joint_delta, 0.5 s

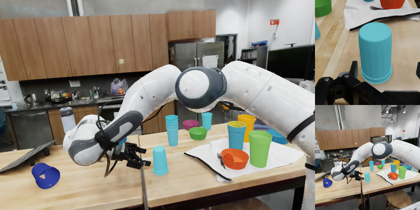R joints 40 58 26 -66 -53 61 -20, 441 357 91, 6 -89 -45, -99 -1 -10, 88. Camera -199 452 489, 94 -23 -24, -26 -96 -8

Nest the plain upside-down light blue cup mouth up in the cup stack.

R521534490510451500427500
